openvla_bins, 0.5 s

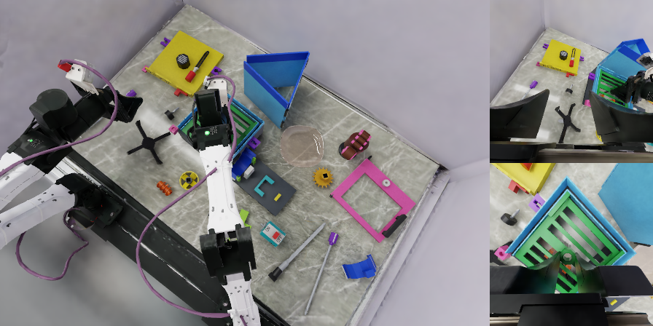R -82 -121 830, -5 -41 91, 100 -8 2, 32. L -327 -187 734, 45 -73 52, 89 31 -34, 86. Camera 883, 0 -25 -97

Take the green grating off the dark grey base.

120 138 126 127 128 128 52 128 128 128 128 128 128 255
